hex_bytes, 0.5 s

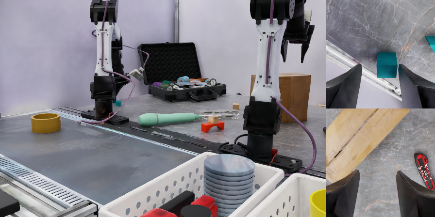R 431 104 1194, 28 82 49, 87 0 -50, 49. L -219 313 1579, 18 98 2, 5 2 -100, 49. Camera 339, 0 23 97, 100 0 0

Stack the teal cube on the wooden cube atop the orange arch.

8008008008008008006E27F48037FA8008008006D4
